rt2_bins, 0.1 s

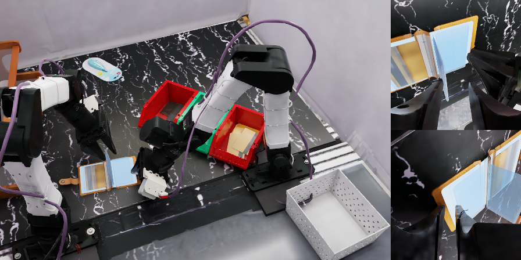R 138 68 18, 7 66 -75, 26 72 65, 15. L 194 130 81, -7 -41 -91, -11 -90 41, 31. Camera -579 169 964, 63 -24 -74, -36 -93 0

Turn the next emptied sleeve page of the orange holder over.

0 128 128 128 128 128 128 212 128 126 127 128 128 128 164
